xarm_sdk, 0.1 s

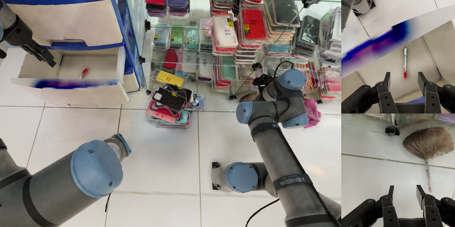R 331 -438 131, 4 -1 -100, 19 -98 2, 40. L 353 425 417, 0 -1 -100, 43 90 -1, 50. Camera -4 -40 945, 33 1 -94, 6 -100 1
right.set_servo_cartesian([330.6, -437.8, 131.5, 178.7, -2.3, 11.2])
right.set_gripper_position(384)
left.set_servo_cartesian([353.5, 424.7, 417.1, -179.7, 0.1, 154.7])
left.set_gripper_position(486)

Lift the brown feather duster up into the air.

right.set_servo_cartesian([351.6, -478.2, 81.5, 179.3, -0.8, 17.8])
right.set_gripper_position(386)
left.set_servo_cartesian([353.6, 424.9, 416.8, -179.6, 0.1, 154.6])
left.set_gripper_position(488)
